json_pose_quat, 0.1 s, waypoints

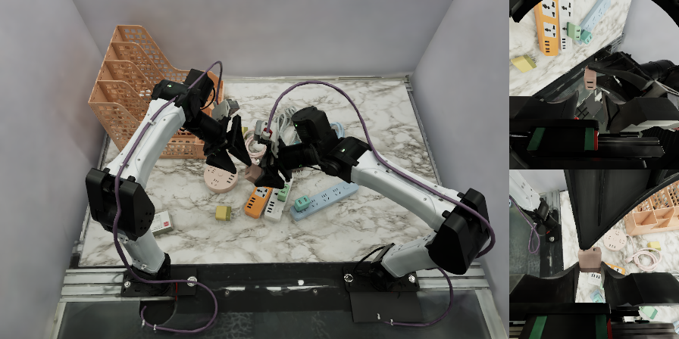R 220 27 225, 7 88 -47, 99 -13 -9, 41. L 233 76 258, -16 -72 -67, -1 -68 73, 51. Camera -180 46 948, 50 -1 -87, -2 -100 0
{"right": {"position": [0.220, 0.027, 0.225], "rotation": [0.366, -0.659, -0.550, -0.359], "gripper": 0.041}, "left": {"position": [0.233, 0.076, 0.258], "rotation": [0.399, 0.913, -0.037, -0.074], "gripper": 0.051}}

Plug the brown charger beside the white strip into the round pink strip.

{"right": {"position": [0.222, 0.028, 0.227], "rotation": [0.367, -0.659, -0.548, -0.362], "gripper": 0.000}, "left": {"rotation": [0.400, 0.913, -0.040, -0.073], "gripper": 0.050}}
